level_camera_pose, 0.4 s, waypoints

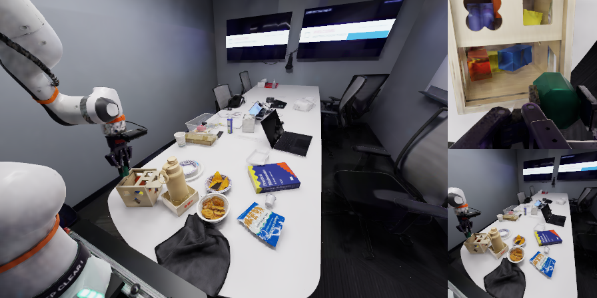R -483 429 563, -2 97 -23, -8 -23 -97, 37. Camera 641, -3 52 85, 100 5 0
R379607391498597477492477403037

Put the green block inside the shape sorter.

R379619393499598479495479402000
